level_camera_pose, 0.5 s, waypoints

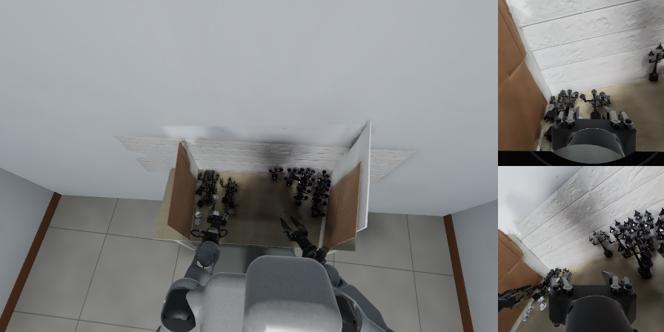R 182 1232 262, -45 31 84, 81 54 23, 67. L -137 1280 340, 9 48 87, 98 13 -18, 52. Camera 1394, 0 92 40, 100 0 0
R545808316455531584581554523067 L466820335509548587598513482052

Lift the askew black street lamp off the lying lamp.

R531818304434523571552582522046 L471835355500558581596523483026
